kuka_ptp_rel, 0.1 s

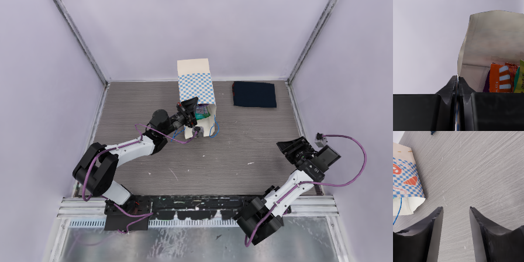R joints -54 42 33 -37 -49 13, 213 -369 174, 88 8 -47, -31 -67 -68, 35. L joints -37 89 47 47 19 85, 372 -1 291, 56 -83 8, -1 -10 -99, 3. Camera -165 -12 972, 50 1 -87, 0 -100 -2

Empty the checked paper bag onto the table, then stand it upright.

R: GRIP(35.0)
L: PTP_REL {A1 -0.21, A2 -0.09, A3 -0.51, A4 0.71, A5 -0.26, A6 0.27}
L: GRIP(0.0)
